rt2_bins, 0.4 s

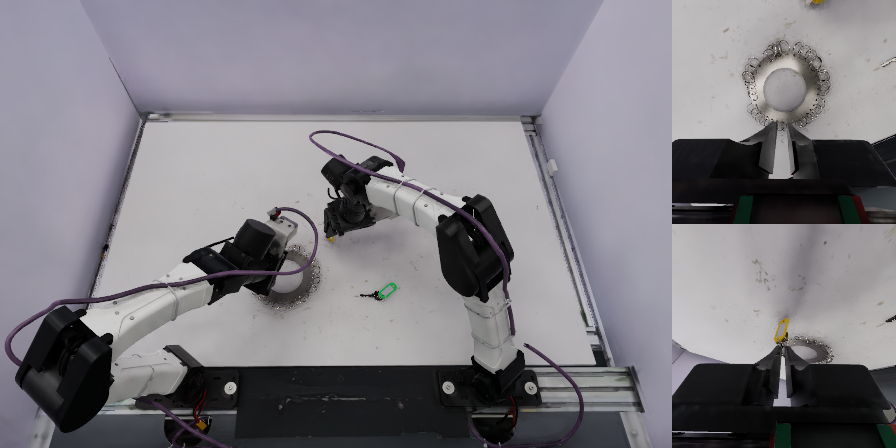R 338 16 72, 15 14 -98, -92 -33 -19, 4. L 219 151 72, 48 -26 -84, -49 -87 -1, 15. Camera -172 9 946, 52 0 -86, -1 -100 0

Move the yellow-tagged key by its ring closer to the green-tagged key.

0 118 122 116 125 135 129 255 128 128 128 128 128 128 213
